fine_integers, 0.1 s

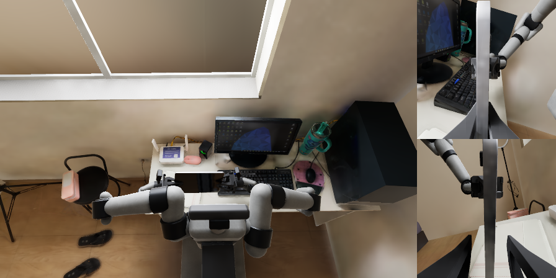R 253 -23 159, -4 99 16, 95 9 -29, 35. L 243 172 193, 12 -99 8, -96 -9 27, 7. Camera -145 36 1300, 51 -1 -86, -1 -100 0
25306,-2268,15867,-11744,-9072,-10065,3525,24338,17222,19270,13269,-8855,11282,697

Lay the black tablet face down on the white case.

25109,-1926,15895,-11701,-9131,-10009,1750,24318,17224,19248,13270,-8854,11271,0
